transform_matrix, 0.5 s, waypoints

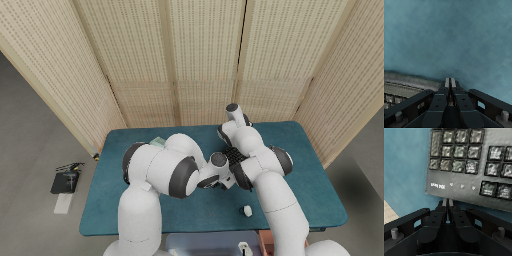R 796 -211 24, 17 -34 -93, -67 65 -36, 1. L 435 -35 33, 16 -9 -98, -69 70 -18, 2. Camera -76 73 1077, 66 4 -75, 3 -100 -3
right matrix: -0.722 -0.670 0.172 0.796 -0.682 0.650 -0.336 -0.211 0.113 -0.360 -0.926 0.024; gripper: 0.001
left matrix: -0.708 -0.688 0.159 0.435 -0.704 0.704 -0.092 -0.035 -0.049 -0.178 -0.983 0.033; gripper: 0.002

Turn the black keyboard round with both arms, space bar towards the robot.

right matrix: -0.742 -0.653 0.155 0.788 -0.664 0.682 -0.308 -0.220 0.095 -0.331 -0.939 0.025; gripper: 0.000
left matrix: -0.734 -0.668 0.124 0.442 -0.678 0.730 -0.086 -0.035 -0.033 -0.147 -0.989 0.025; gripper: 0.000
